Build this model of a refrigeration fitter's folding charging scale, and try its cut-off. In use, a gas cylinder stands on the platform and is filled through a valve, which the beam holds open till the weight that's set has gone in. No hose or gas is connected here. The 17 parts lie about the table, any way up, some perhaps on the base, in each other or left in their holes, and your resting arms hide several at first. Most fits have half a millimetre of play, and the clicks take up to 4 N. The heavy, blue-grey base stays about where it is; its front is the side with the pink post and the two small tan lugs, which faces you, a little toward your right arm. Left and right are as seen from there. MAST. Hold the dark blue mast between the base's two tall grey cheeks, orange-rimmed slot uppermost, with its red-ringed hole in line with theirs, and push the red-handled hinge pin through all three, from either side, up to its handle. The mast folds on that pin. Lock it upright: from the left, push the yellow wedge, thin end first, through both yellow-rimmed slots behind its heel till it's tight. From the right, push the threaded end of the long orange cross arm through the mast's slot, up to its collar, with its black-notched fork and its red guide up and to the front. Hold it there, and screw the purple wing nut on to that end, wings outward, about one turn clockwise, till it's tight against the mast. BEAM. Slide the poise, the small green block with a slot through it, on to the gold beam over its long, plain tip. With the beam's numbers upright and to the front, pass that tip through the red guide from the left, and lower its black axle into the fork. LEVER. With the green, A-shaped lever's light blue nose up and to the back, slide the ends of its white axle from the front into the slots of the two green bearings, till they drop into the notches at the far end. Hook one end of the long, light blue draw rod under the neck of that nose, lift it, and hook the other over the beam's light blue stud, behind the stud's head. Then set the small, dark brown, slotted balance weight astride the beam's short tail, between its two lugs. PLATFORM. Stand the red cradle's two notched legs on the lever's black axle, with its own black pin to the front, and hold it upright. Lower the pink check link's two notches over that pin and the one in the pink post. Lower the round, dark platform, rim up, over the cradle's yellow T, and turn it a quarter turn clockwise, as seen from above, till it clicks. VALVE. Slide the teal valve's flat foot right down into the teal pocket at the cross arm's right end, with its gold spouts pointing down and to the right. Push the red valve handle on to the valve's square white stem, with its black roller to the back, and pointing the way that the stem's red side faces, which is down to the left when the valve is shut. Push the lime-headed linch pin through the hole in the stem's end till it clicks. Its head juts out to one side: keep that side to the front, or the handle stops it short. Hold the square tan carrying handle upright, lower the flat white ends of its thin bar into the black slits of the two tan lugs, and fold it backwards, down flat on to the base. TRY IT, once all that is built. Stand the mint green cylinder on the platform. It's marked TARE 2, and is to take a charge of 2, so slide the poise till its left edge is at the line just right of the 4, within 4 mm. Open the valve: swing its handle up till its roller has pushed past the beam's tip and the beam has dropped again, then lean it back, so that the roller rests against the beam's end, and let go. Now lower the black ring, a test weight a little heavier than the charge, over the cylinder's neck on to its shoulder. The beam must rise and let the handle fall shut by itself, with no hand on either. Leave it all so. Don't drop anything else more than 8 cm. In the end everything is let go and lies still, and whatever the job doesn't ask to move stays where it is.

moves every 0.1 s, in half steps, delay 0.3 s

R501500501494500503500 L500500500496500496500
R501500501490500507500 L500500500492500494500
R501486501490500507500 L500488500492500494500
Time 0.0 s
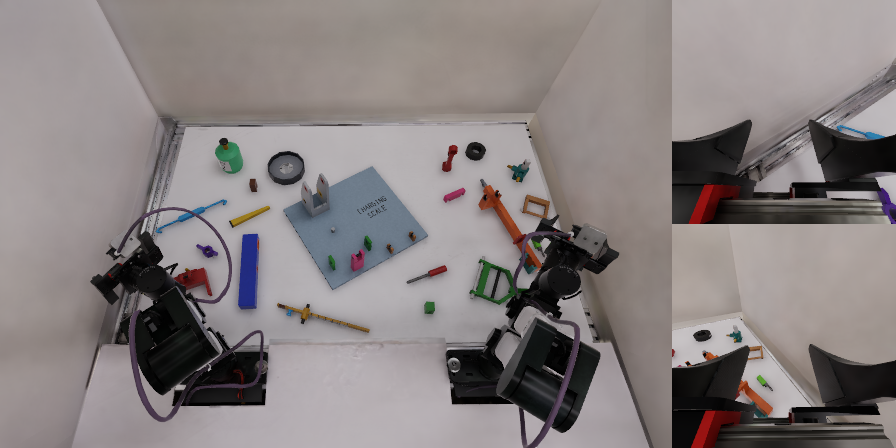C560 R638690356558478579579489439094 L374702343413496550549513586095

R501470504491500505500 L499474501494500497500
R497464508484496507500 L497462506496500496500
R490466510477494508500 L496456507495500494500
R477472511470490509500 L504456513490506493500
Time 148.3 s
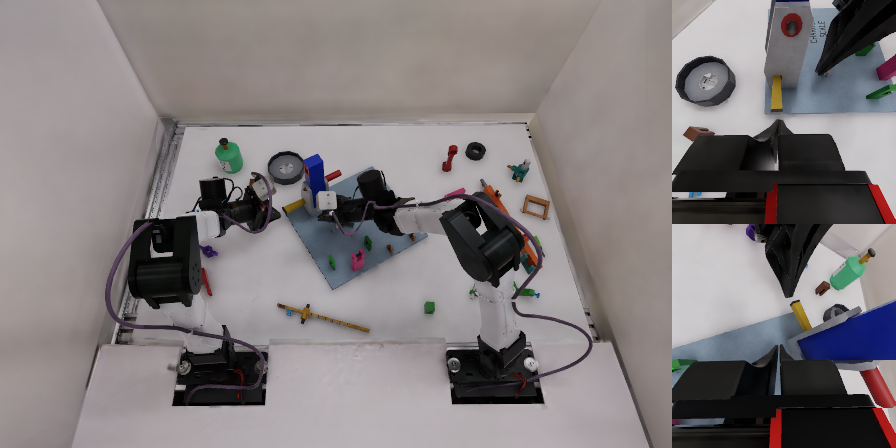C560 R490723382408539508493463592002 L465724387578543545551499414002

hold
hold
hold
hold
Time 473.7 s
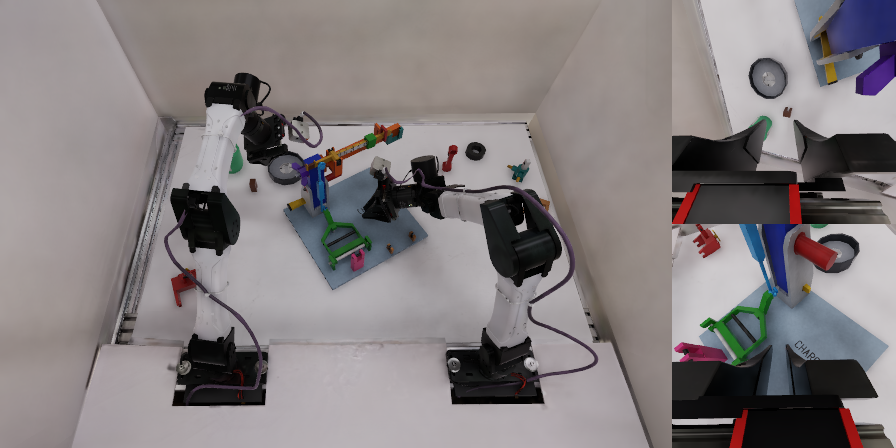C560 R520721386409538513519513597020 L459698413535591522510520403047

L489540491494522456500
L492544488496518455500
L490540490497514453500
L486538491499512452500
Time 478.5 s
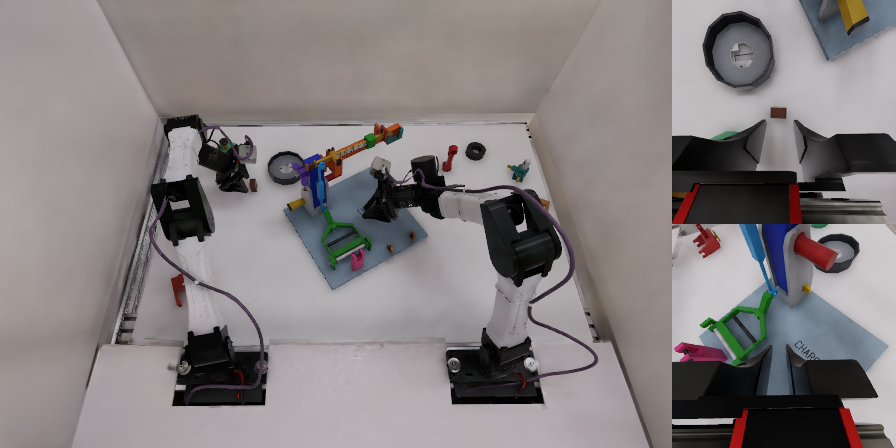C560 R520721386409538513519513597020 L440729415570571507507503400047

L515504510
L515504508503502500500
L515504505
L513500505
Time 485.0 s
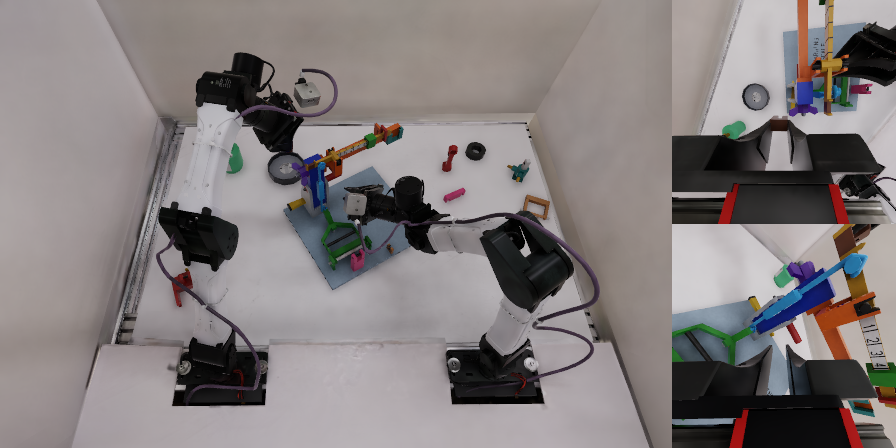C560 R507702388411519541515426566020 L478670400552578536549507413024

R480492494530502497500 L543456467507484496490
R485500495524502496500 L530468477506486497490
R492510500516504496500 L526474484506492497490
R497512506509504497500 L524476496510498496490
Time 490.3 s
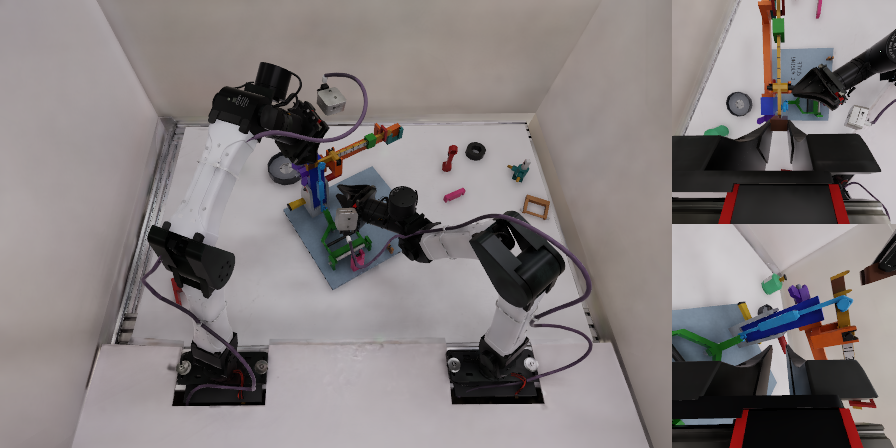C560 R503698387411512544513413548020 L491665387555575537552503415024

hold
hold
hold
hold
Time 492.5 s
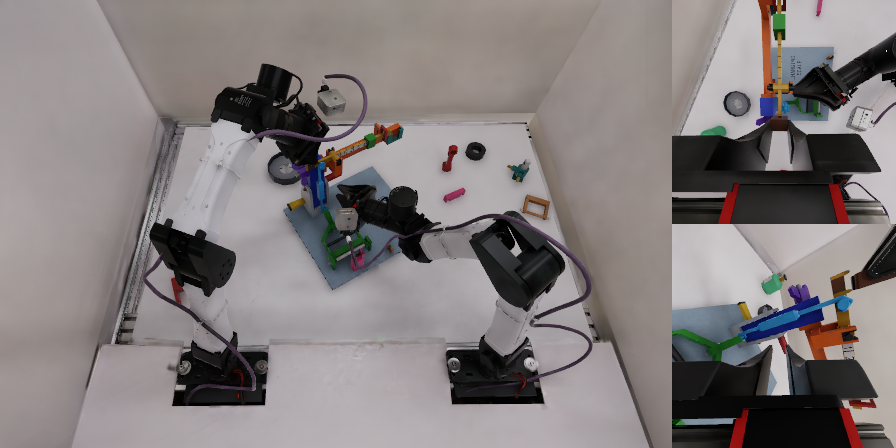C560 R503698387411512544513413548020 L491667388555575535553501415024

L499496499
L499496499
L499494499
L499494499
L499494499
L499494499
L499496499
L499496499
hold
L499500501
hold
L497502503
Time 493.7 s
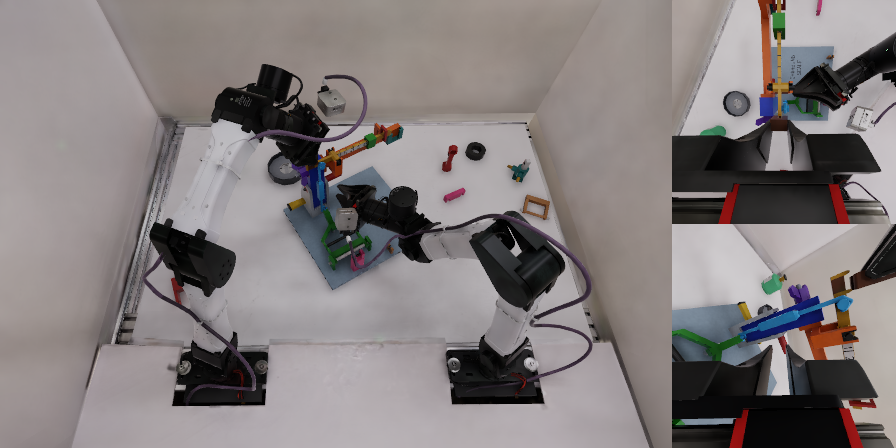C560 R503698387411512544513413548020 L491667388555576535553501415024

L497502503
L497500503
L497500503
L497500503
L494500503
L494498503503498500490
L494500503
L496498501
hold
L498506504
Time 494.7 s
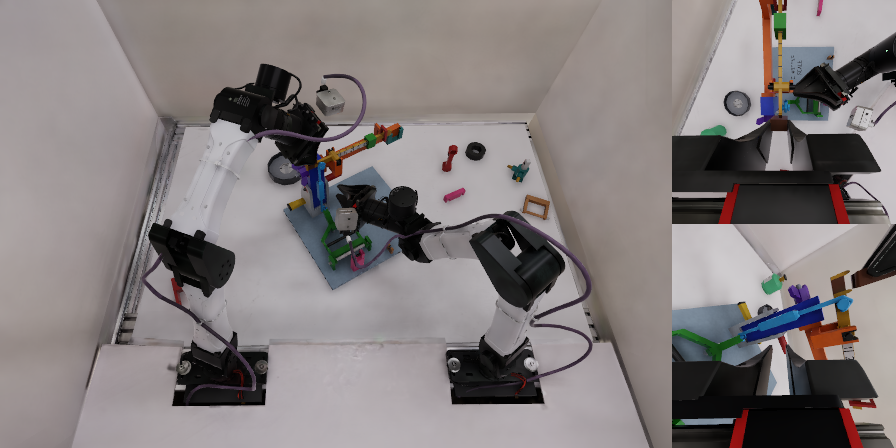C560 R503698387411512544513413548020 L491666388555575536553502415024

L498508504
L498508504
L498506504
hold
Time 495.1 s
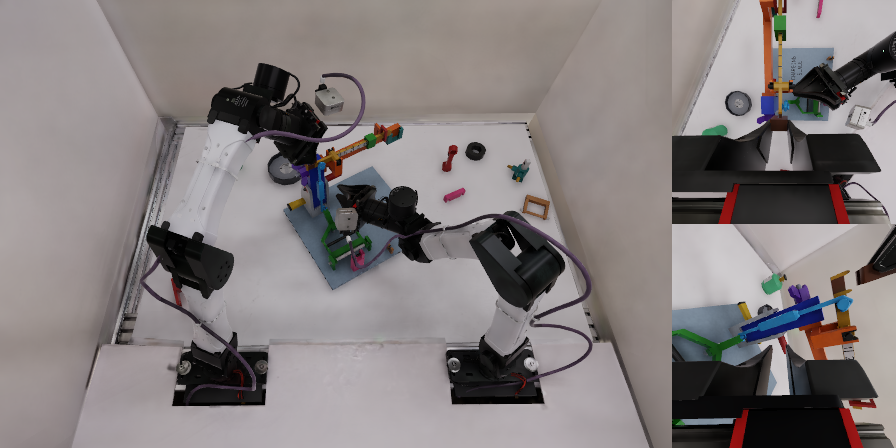C560 R503698387411512544513413548020 L491666388555575537553502415024

hold
hold
hold
hold
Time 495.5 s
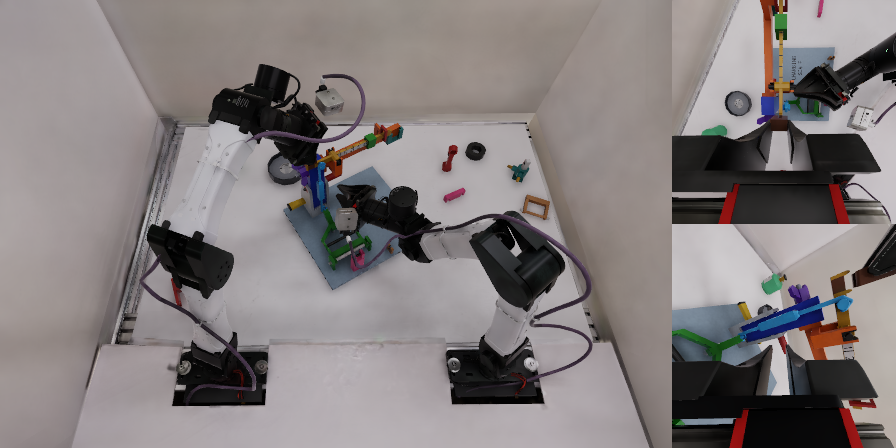C560 R503698387411512544513413548020 L491666388555575537553502415024

L500502497
L499504496497500500490
L499506496
L500504497
L500506497
hold
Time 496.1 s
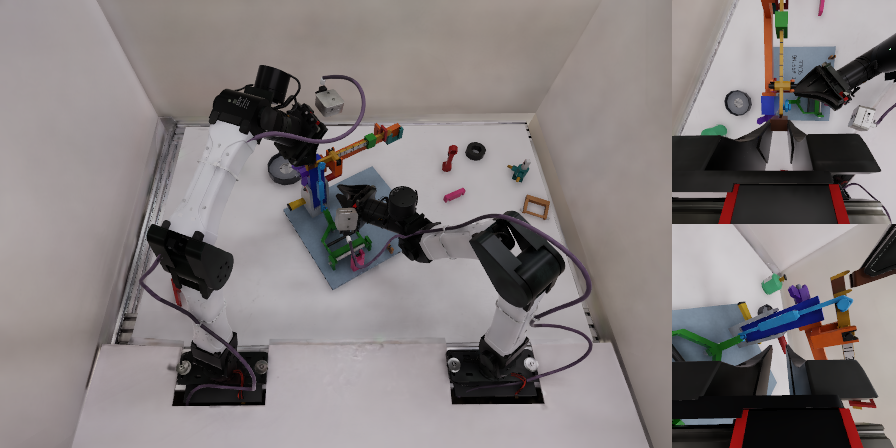C560 R503698387411512544513413548020 L490667388555575537553502415024

hold
hold
L501498499
hold
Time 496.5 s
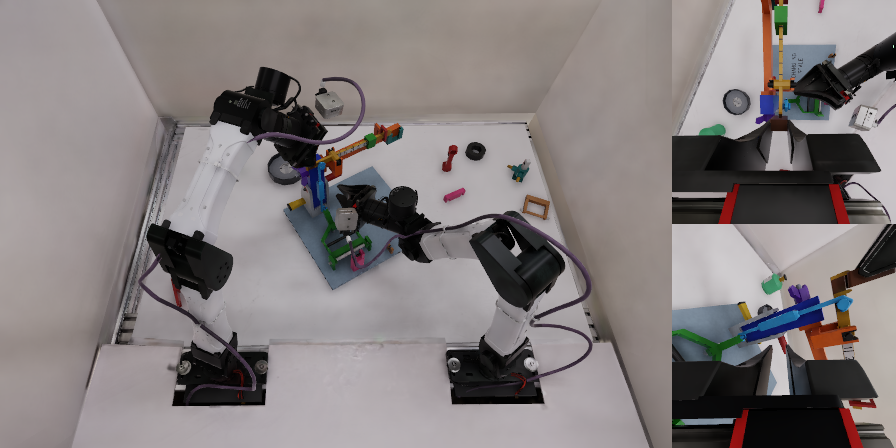C560 R503698387411512544513413548020 L490668388554576536553502416024

hold
hold
hold
L501502499
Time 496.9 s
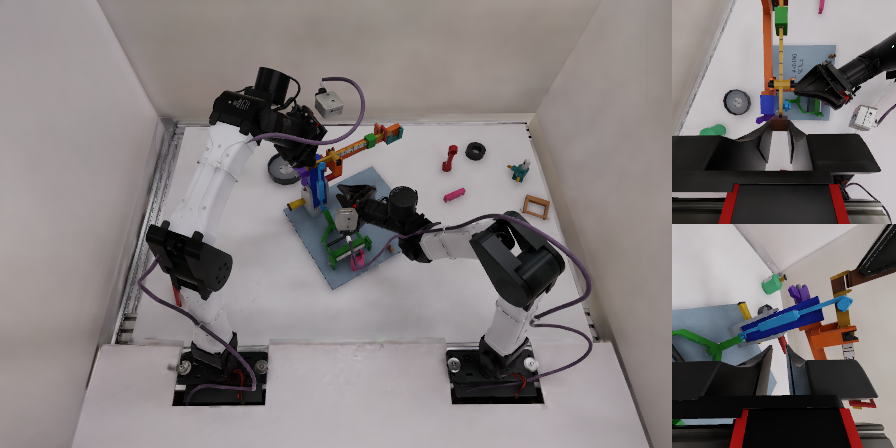C560 R503698387411512544513413548020 L490668388555575536554502416024

L501504499
L501504499
hold
hold
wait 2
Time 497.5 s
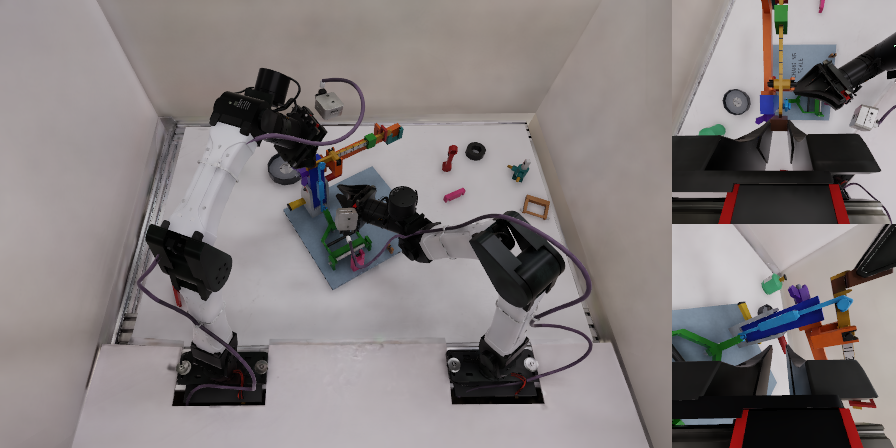C560 R503698387411512544513413548020 L490668388555576536554502416024

L501500499
L501502499
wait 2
L500502500
L500502500
L500504500
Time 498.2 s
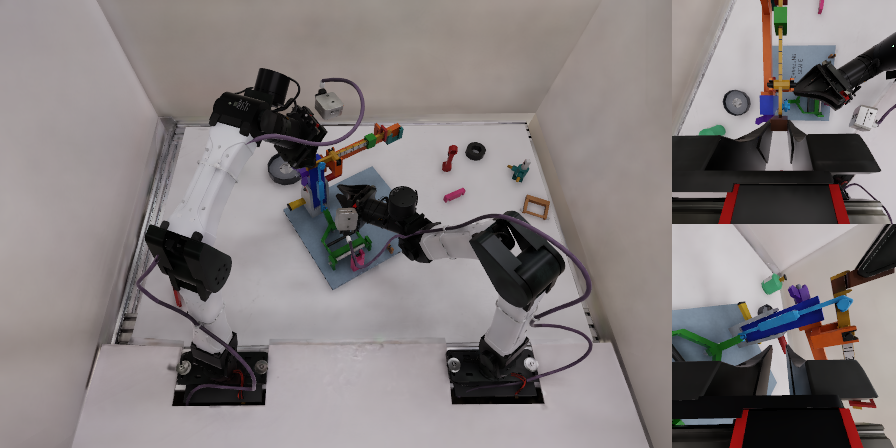C560 R503698387411512544513413548020 L490668388555575536553502415024

hold
hold
hold
hold
L500502500
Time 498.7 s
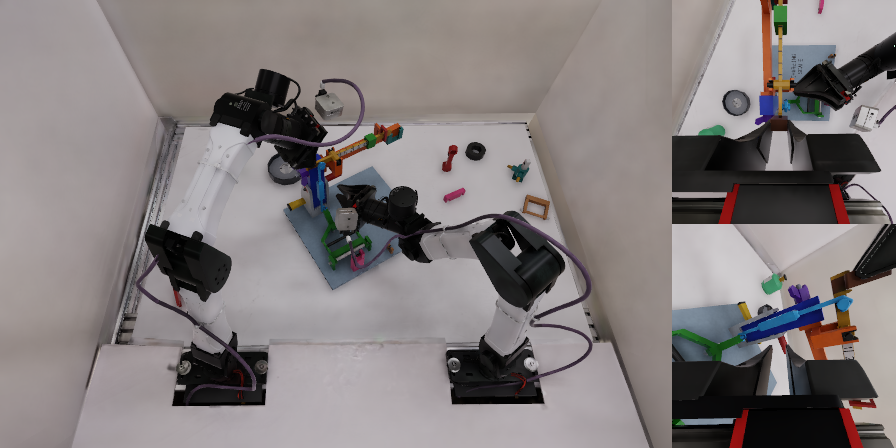C560 R503698387411512544513413548020 L490669388555575536553502415024

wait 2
L500502500
L500504500
L500504500
L500504500
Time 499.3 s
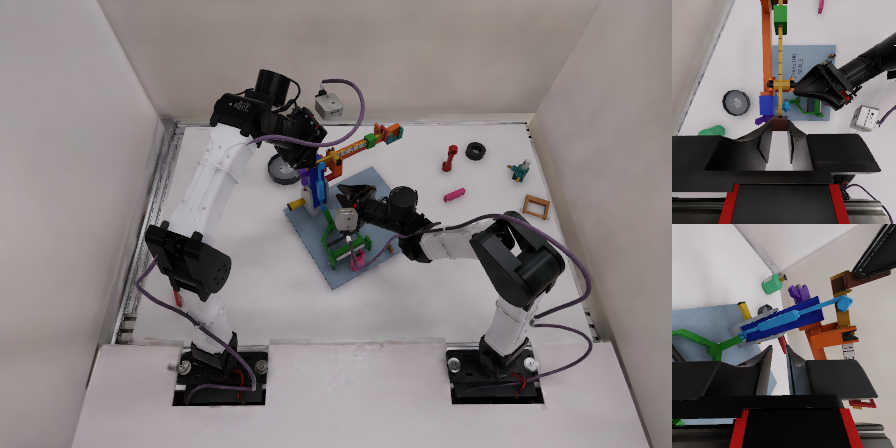C560 R503698387411512544513413548020 L490669388555575536553502415024

L500506500
L500508500
L499510499
L499510499
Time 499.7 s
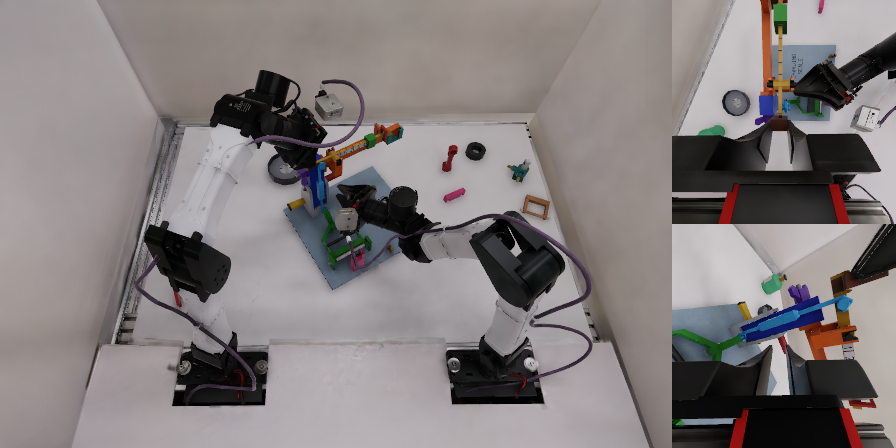C560 R503698387411512544513413548020 L490669388555575536553502415024

L500510500
L500508500
L501506499
L501504499
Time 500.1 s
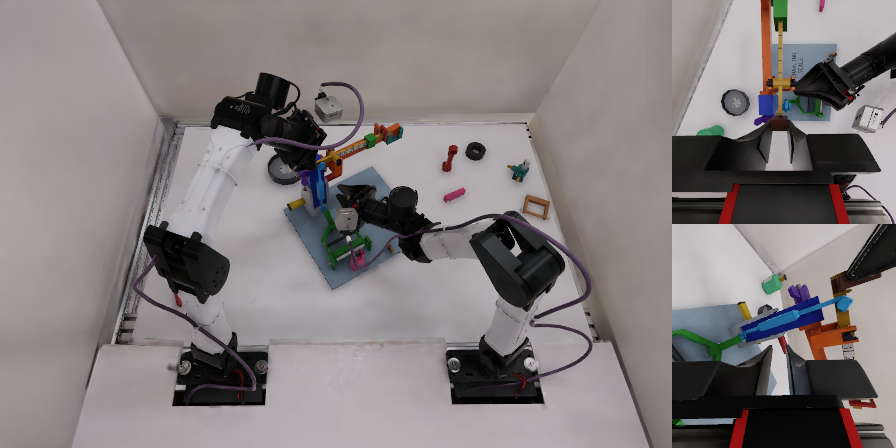C560 R503698387411512544513413548020 L490671388555575536553501416024

L501502499
hold
hold
hold
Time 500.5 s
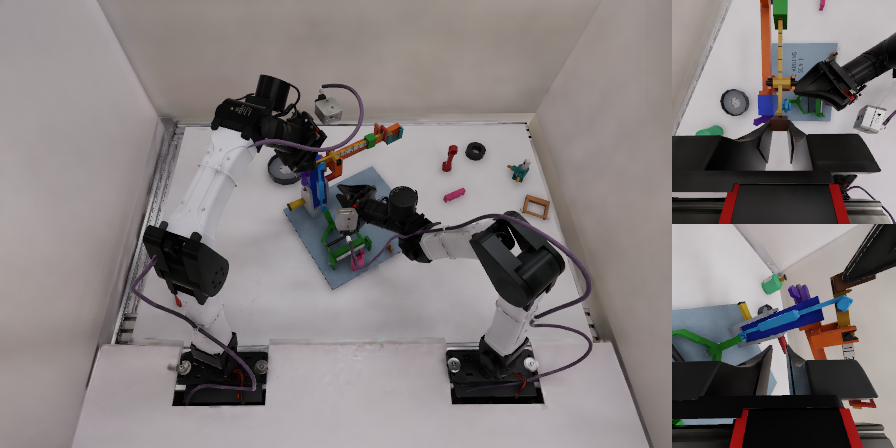C560 R503698387411512544513413548020 L490672388555575536553502416024

hold
hold
L500502500
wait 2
L501502499
hold
L500502500
hold
L500502500
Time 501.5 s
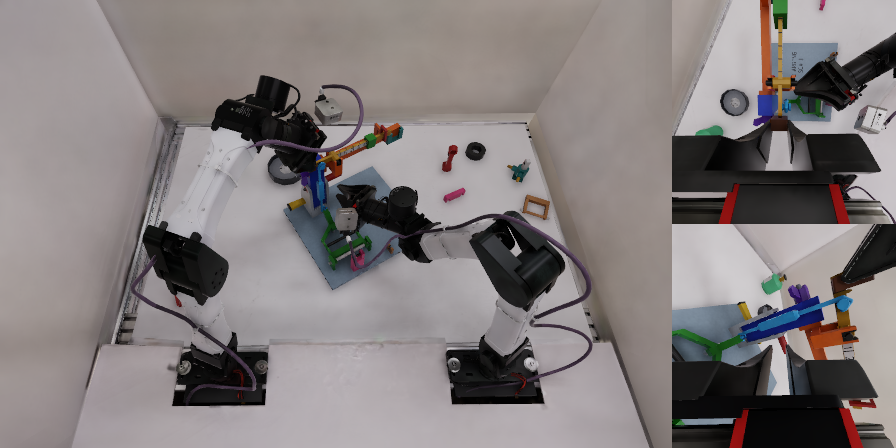C560 R503698387411512544513413548020 L490672388555575536553502416024

hold
L500502500
hold
L499502501
hold
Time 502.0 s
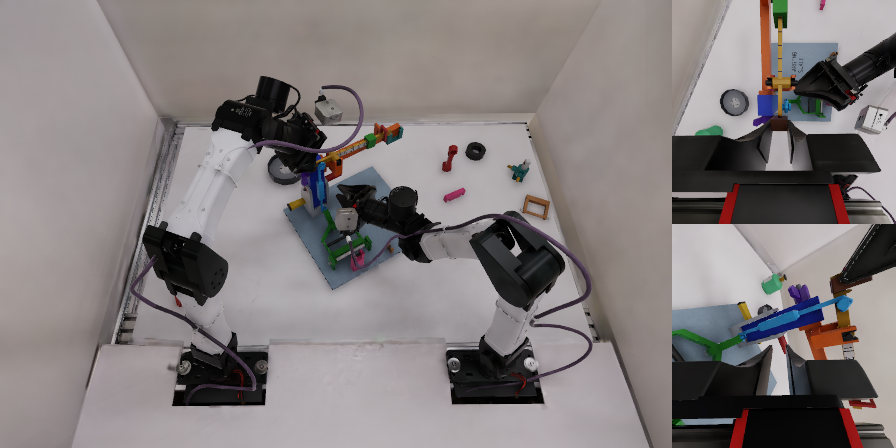C560 R503698387411512544513413548020 L490672388555575536553502416024

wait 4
L501502501
hold
hold
L500502503
hold
hold
L501502501
hold
hold
hold
L500500500
hold
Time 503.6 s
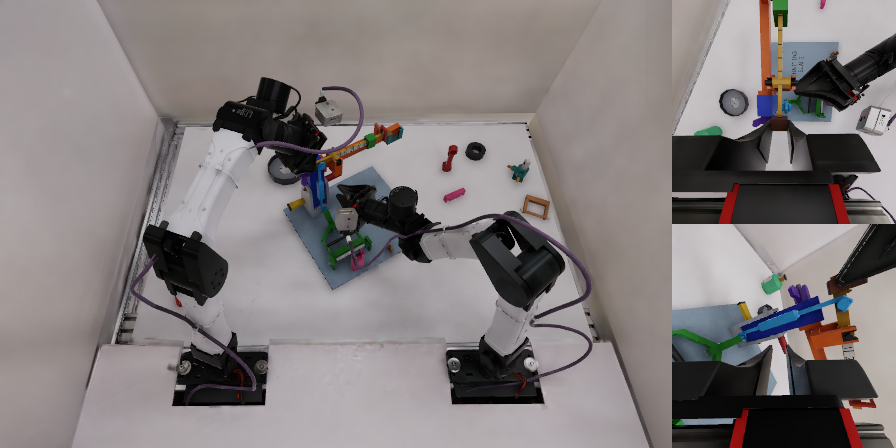C560 R503698387411512544513413548020 L490673388555575536553501416024

L500502500
hold
hold
hold
hold
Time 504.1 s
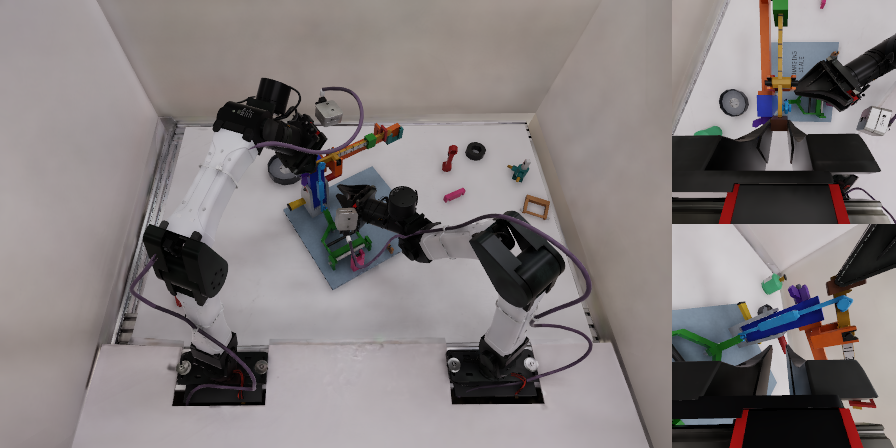C560 R503698387411512544513413548020 L490674388555575536553501416024

L500502500
hold
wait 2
L499502499
hold
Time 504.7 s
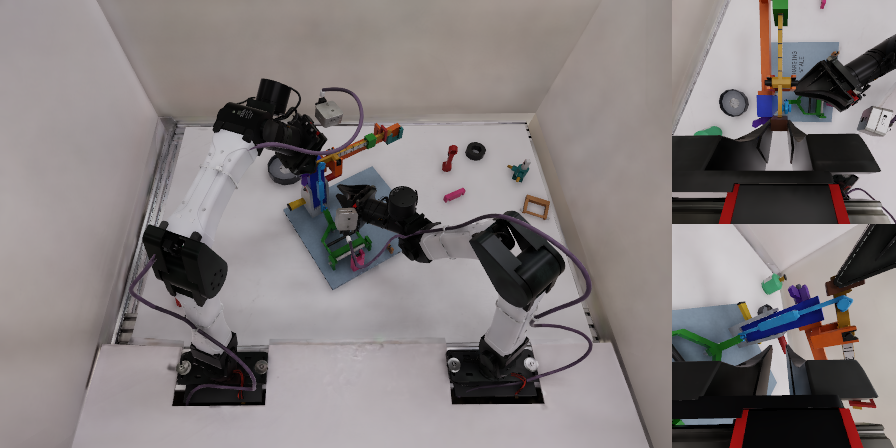C560 R503698387411512544513413548020 L490674388555575536553502416024

L499502499
L500502500
hold
hold
L499504501
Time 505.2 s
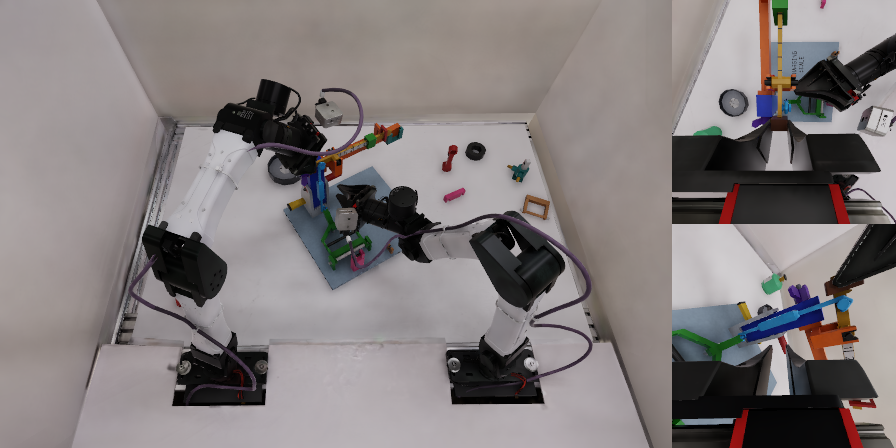C560 R503698387411512544513413548020 L490674388555575536553502416024

L500504500
L500506500
L500506500
hold
hold
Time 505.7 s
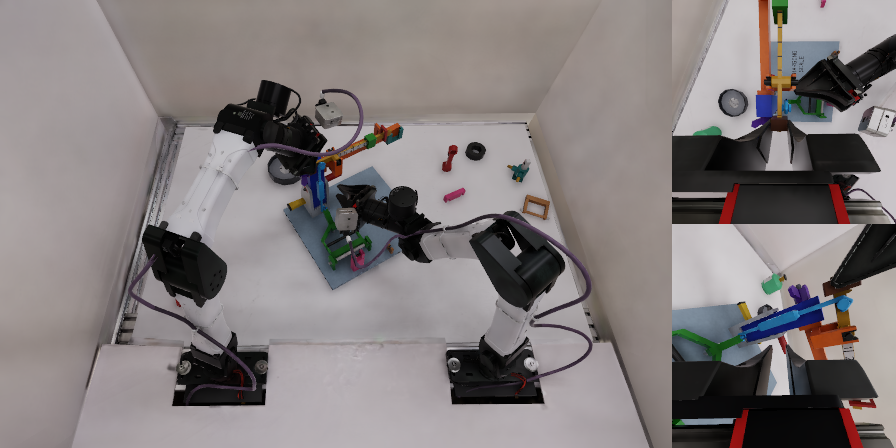C560 R503698387411512544513413548020 L490675388555575536553501416024

hold
hold
L500502500500500500514
L500502500500500500512
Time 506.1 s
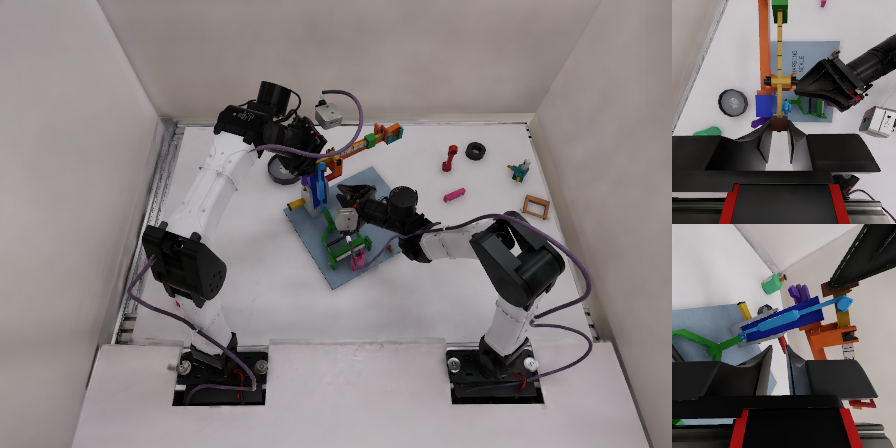C560 R503698387411512544513413548020 L490675388555575536553502416024

L500502500500500500511
hold
L499506499
L499506499
L493498490496500501500
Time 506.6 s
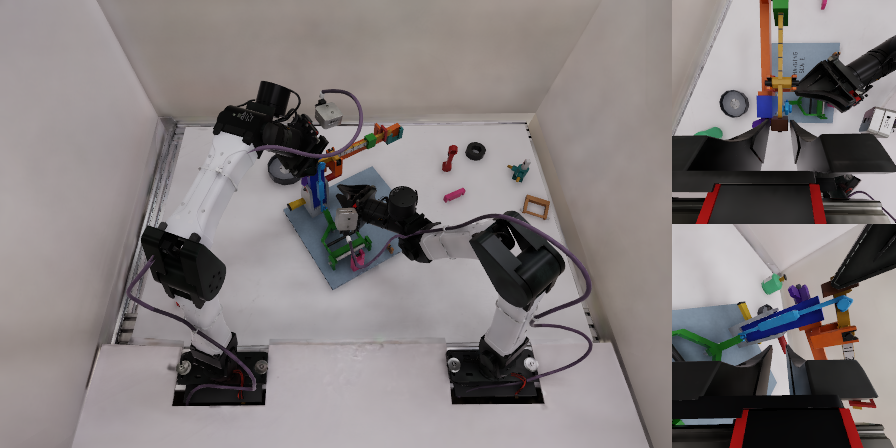C560 R503698387411512544513413548020 L490674388555574537553502416035

L488492484494502503500
L481484477491502503500
L475476471491502503500
L468456478499502501500
L464448482503500500500
L471456484
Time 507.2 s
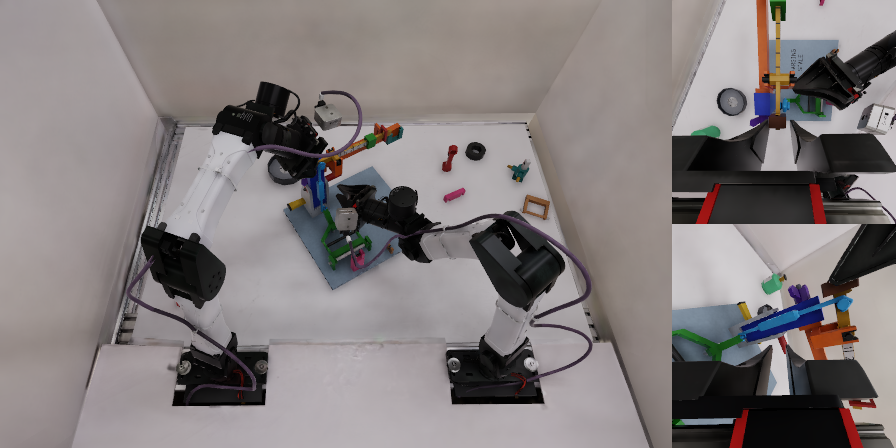C560 R503698387411512544513413548020 L489674387555576535553501415035

L481468485
L490482487
L495490491
L496490493
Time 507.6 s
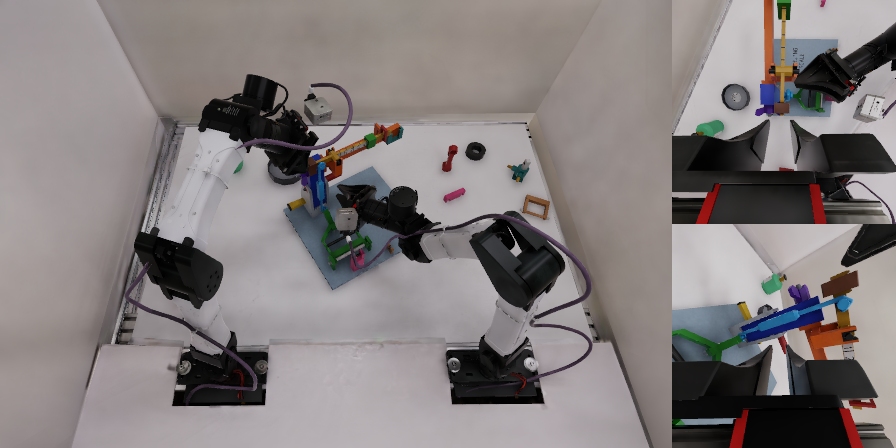C560 R503698387411512544513413548020 L485669385555575537555501416035

L496490496
L497492497
hold
L497504500
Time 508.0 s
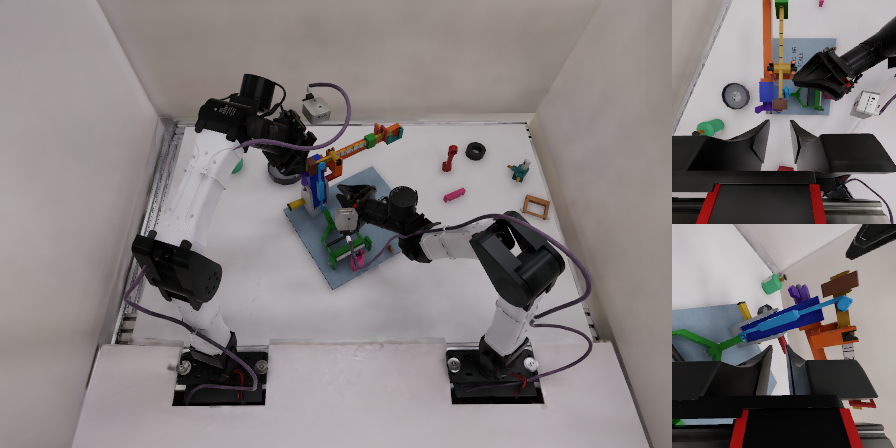C560 R503698387411512544513413548020 L484668384555575537554501416035

L499506501
L500504503
L501504504
L501504504
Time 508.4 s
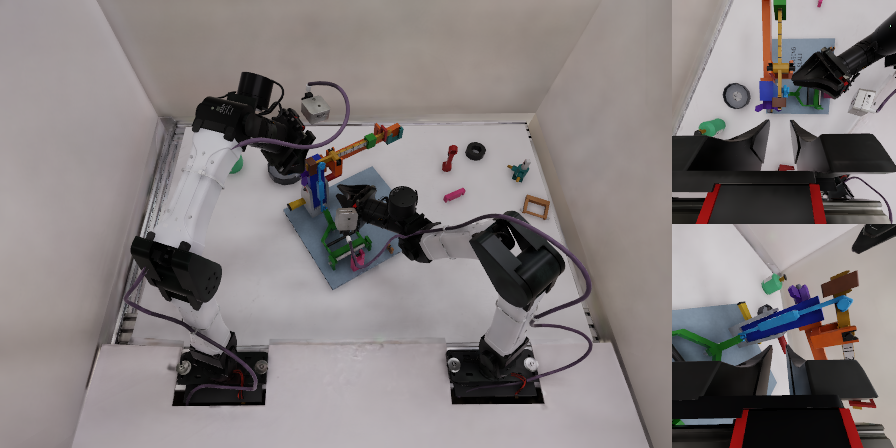C560 R503698387411512544513413548020 L484667384555575536553502415035

L501504504
L503506503
L500506503
L501506501
L501504501
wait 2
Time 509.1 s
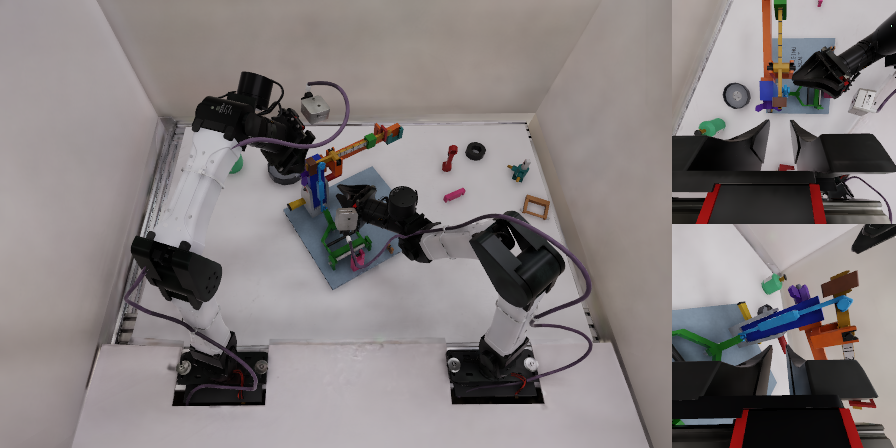C560 R503698387411512544513413548020 L484667384555575536553502415035

L479510489489488505540
L457518478477476508540
L433528467466466513540
L416534464460458516521
L409538459457454519516
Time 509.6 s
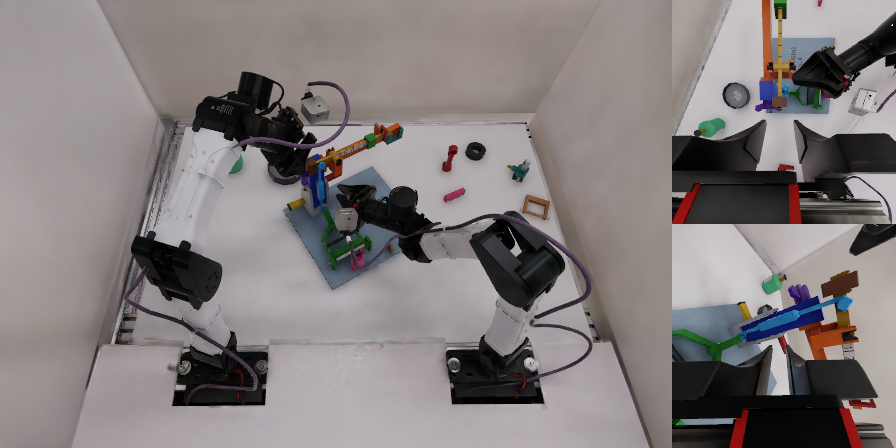C560 R503698387411512544513413548020 L483667384555576536554501416060

L409542453457454519506
L432532460467464515500
L430536458467466515500
L426546454463464516500
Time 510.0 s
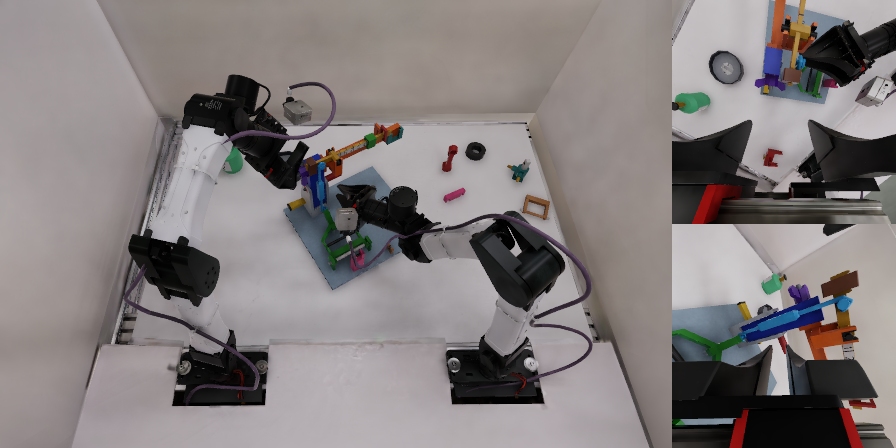C560 R503698387411512544513413548020 L473671380545584531567491427093

L440540460468470513500
L435542457467468515500
L435544454466468516500
L425556450458462517500
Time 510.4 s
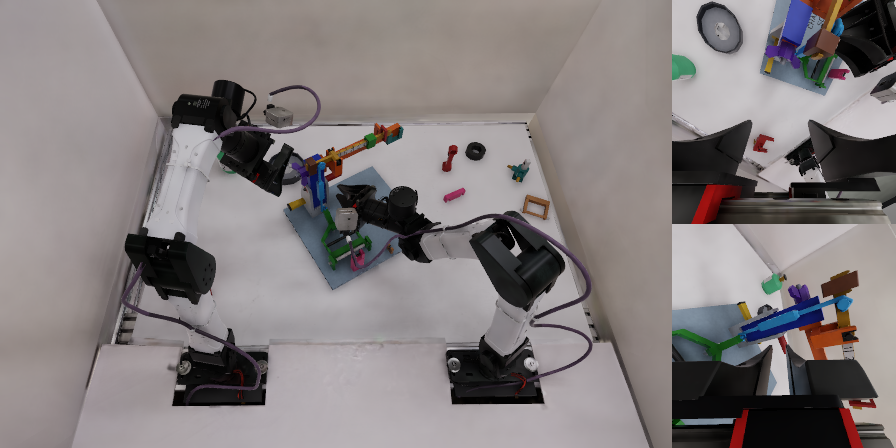C560 R503698387411512544513413548020 L462677377535590524580484442093

L415562448456460517500
L438550457464470515500
L439548456463470516500
L439546453463470516500
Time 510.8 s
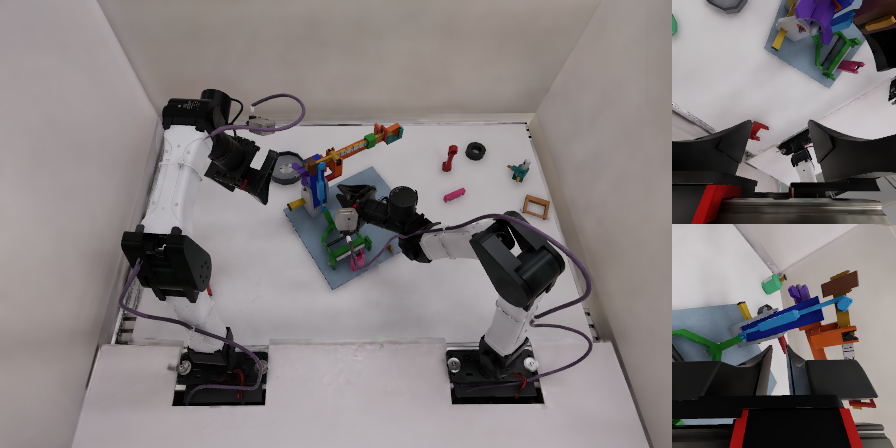C560 R503698387411512544513413548020 L452683373528594517588481457093

L424552445458464517500
L415556442454460518500
L415556439454460518500
L420552438454462518500
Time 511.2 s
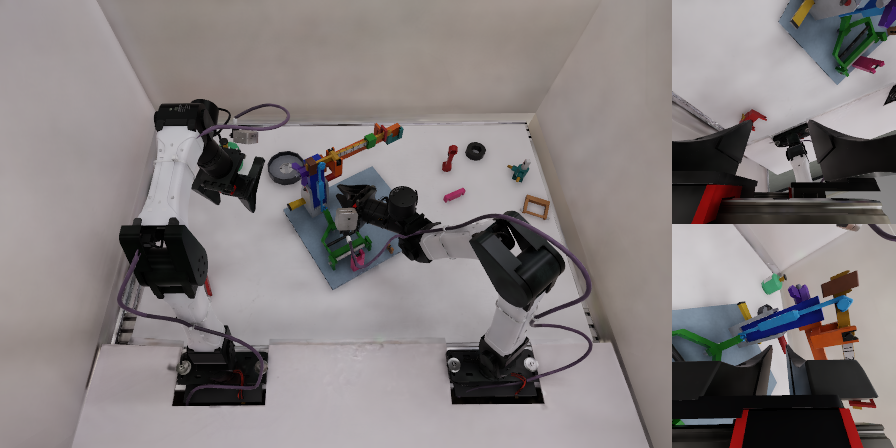C560 R503698387411512544513413548020 L445688371523597509593480469093

L421552437454462518500
L421550437453462520500
L423552435451462518500
L424552434451462518500
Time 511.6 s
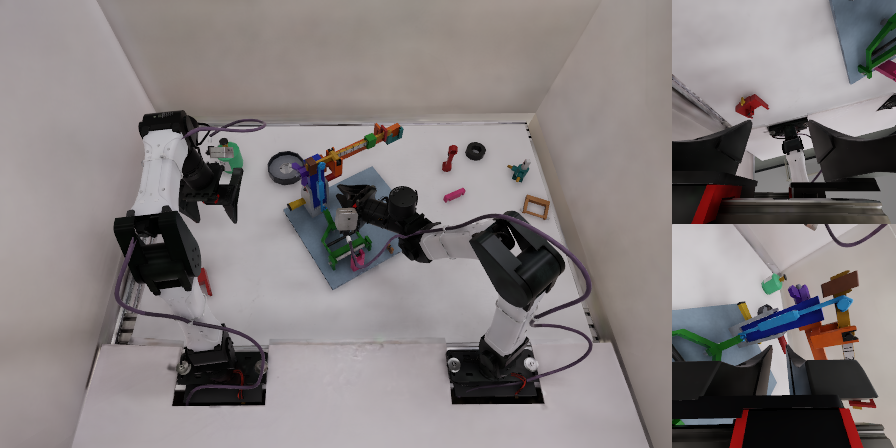C560 R503698387411512544513413548020 L433697366518598496598482491093

L448534442461472514500
L451536448463474513500
L451540450466476513500
L457538455469478510500
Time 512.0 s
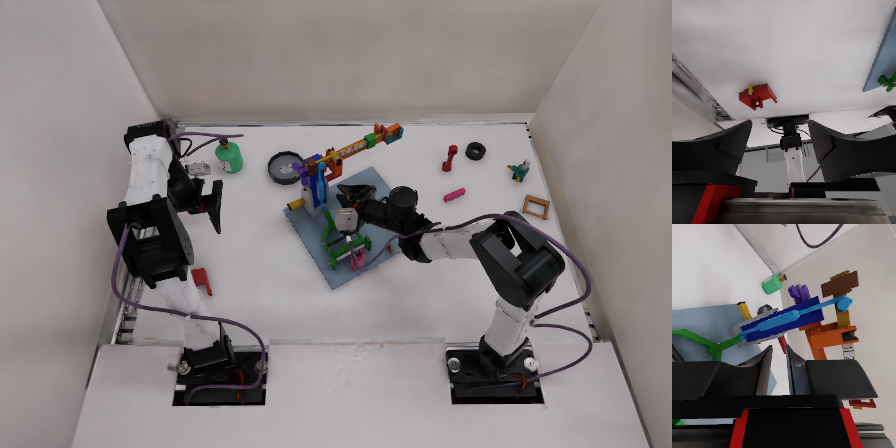C560 R503698387411512544513413548020 L419706360514597481598489514093

L455544455469478510500
L459540462474480511500
L463536466477484511500
L467534465479486509500
